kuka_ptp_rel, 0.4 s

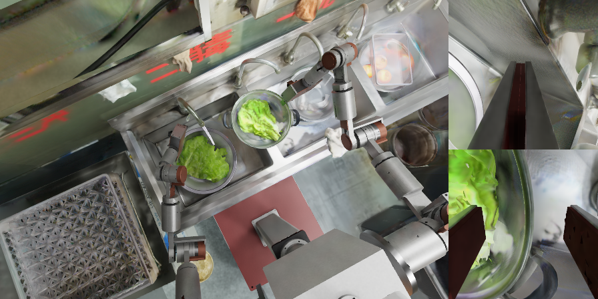R joints 151 -83 -87 -57 19 120 -2, 587 -293 106, -2 29 -96, 8 -95 -29, 48. L joints -115 -91 117 -82 -23 56 -68, 702 174 25, 57 -51 -65, 42 -50 76, 0. Camera 401 123 1179, 11 -6 -99, -45 -89 0

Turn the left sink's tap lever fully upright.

R: PTP_REL {A1 -1.53, A2 -0.51, A3 -0.36, A4 0.88, A5 -0.15, A6 -2.51, A7 -0.19}
R: GRIP(46.1)
L: PTP_REL {A1 -2.21, A2 -1.65, A3 0.34, A4 3.12, A5 0.57, A6 -0.62, A7 -0.31}
